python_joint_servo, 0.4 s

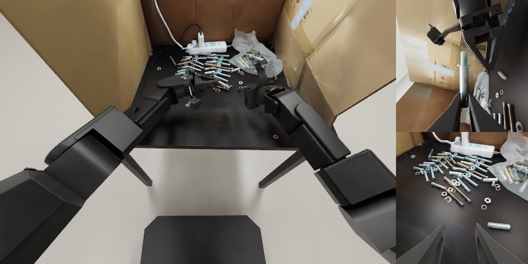R joints -22 22 28 -82 -30 3 33, 659 -144 91, 77 38 -51, 43 -90 -3, 39. L joints 40 -8 -45 44 -46 8 57, 655 -37 131, 20 -98 7, -21 -11 -97, 10. Torso joints 60. Base. Camera 220 25 555, 50 0 -87, -1 -100 0
right.servo_j([-0.378, 0.378, 0.495, -1.424, -0.530, 0.051, 0.568])
right.gripper.move(0.039)
left.servo_j([0.690, -0.144, -0.785, 0.774, -0.794, 0.135, 0.999])
left.gripper.move(0.010)
torso.move(0.060)
base.move(0.000, 0.000, 0.000)

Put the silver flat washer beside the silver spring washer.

right.servo_j([-0.227, 0.433, 0.484, -1.677, -0.521, 0.091, 0.424])
right.gripper.move(0.040)
left.servo_j([0.690, -0.144, -0.785, 0.783, -0.793, 0.128, 0.992])
left.gripper.move(0.000)
